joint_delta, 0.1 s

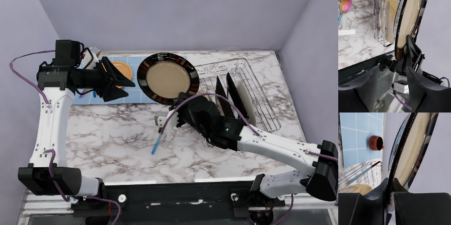R joints 59 75 59 -5 21 -75, 292 -6 277, 75 56 -35, 36 9 93, 8. L joints -1 81 96 -68 45 -42, 284 169 344, 43 -70 -58, 22 -54 81, 46. Camera -166 43 953, 50 -1 -86, -1 -100 1

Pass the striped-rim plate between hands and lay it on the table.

R500504497494494501492 L500500500500500500499
